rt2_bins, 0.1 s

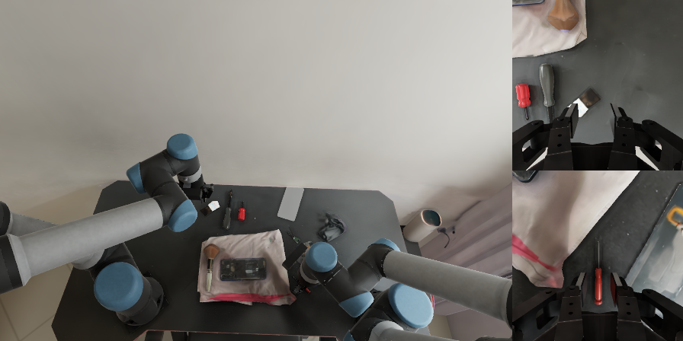R 81 -141 29, 0 1 -100, 75 -66 -1, 28. L 312 245 161, -1 0 -100, 0 100 0, 36. Camera -177 32 1065, 57 1 -82, 5 -100 2

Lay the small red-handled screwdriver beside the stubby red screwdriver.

0 128 128 127 128 128 128 172 128 128 128 128 128 128 147
